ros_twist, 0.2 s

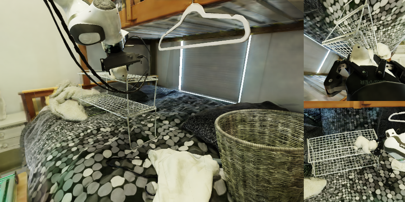R 564 256 400, 37 60 -71, -92 35 -19, 88. Camera 220 -485 487, 57 77 -29, 80 -60 -1

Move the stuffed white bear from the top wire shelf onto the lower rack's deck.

twist: {linear: {x: -0.001, y: -0.002, z: 0.003}, angular: {x: 0.00, y: 0.00, z: 0.00}}
gripper: {position: 0.088}
